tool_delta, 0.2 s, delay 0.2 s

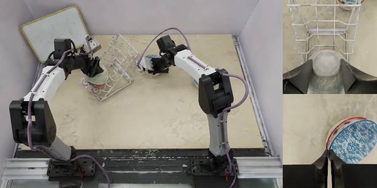R 81 884 619, -47 86 20, -17 -31 93, 2. L -192 781 579, 66 53 54, 63 1 -78, 52. Camera 963, 1 87 48, 100 -1 0

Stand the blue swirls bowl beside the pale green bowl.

R499501499500499500498 L491499515500485498460
